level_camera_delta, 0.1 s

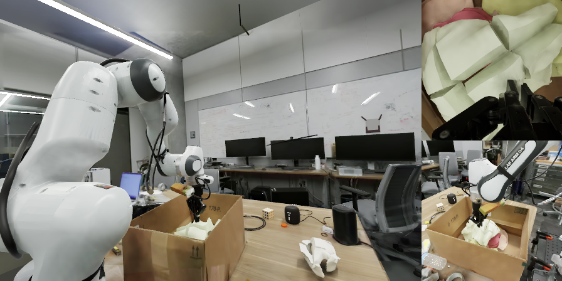R -90 347 834, -2 100 3, -70 -3 71, 8. Camera 538, 0 -3 100, 100 6 0

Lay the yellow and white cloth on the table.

R498432478498502498492
